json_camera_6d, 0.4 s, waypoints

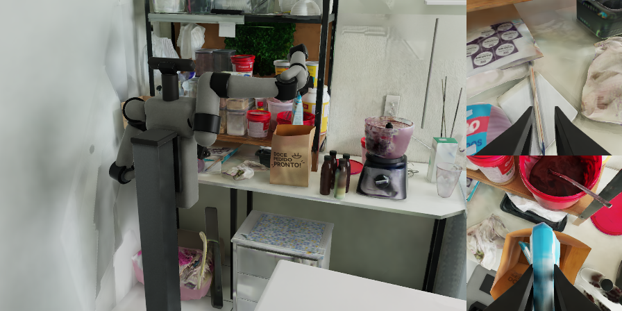R 289 -267 1943, -2 56 83, 100 1 2, 16. L -129 -8 2163, 62 19 76, 72 25 -65, 19. Base. Camera 838, 0 -94 -34
{"right": {"position": [0.289, -0.267, 1.943], "rotation": [0.002, -0.830, 0.558, 1.000, 0.014, 0.018], "gripper": 0.016}, "left": {"position": [-0.129, -0.008, 2.163], "rotation": [0.312, -0.950, -0.014, 0.721, 0.246, -0.647], "gripper": 0.019}, "base": [0.000, 0.000, 0.000]}

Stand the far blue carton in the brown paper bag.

{"right": {"position": [0.296, -0.265, 1.940], "rotation": [0.018, -0.825, 0.565, 1.000, 0.023, 0.002], "gripper": 0.000}, "left": {"position": [-0.129, -0.008, 2.163], "rotation": [0.311, -0.950, -0.014, 0.721, 0.246, -0.648], "gripper": 0.020}, "base": [0.000, 0.000, 0.000]}
